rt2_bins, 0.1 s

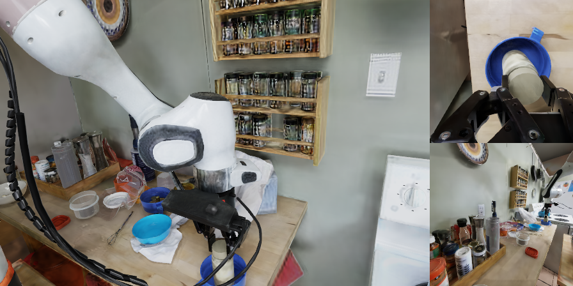R 334 -322 105, -1 1 -100, 0 100 1, 44. Camera -64 -601 547, 77 53 -36, 54 -84 -8

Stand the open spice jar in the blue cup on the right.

0 128 128 128 128 128 128 227
